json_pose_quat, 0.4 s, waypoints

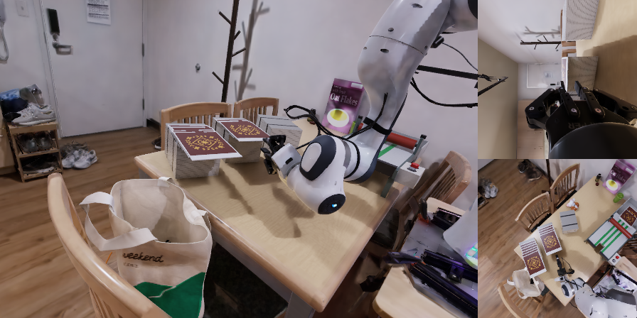R 600 153 134, 91 -42 -1, 0 2 -100, 31. Camera 152 821 439, 58 -70 -42, -71 -68 15
{"arm": {"position": [0.600, 0.153, 0.134], "rotation": [0.384, -0.375, 0.602, -0.591], "gripper": 0.031}}

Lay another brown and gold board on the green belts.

{"arm": {"position": [0.609, 0.157, 0.133], "rotation": [0.387, -0.387, 0.591, -0.593], "gripper": 0.030}}
